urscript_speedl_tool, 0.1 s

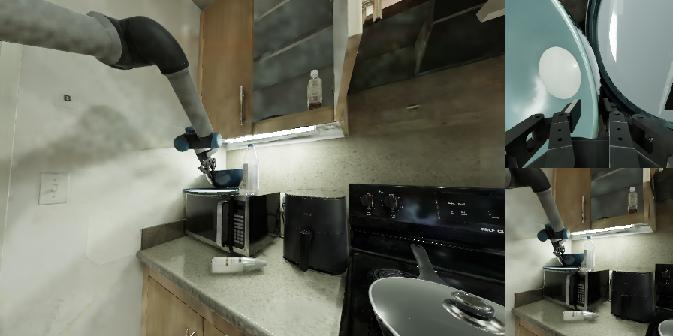R -251 -13 982, 27 85 46, -44 53 -72, 26. Camera 370, 0 -6 100, 100 -1 0

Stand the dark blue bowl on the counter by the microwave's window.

speedl(in_tool([0.000, -0.035, -0.054, 0.02, 0.00, 0.02]), a=5)
rq_move(255)
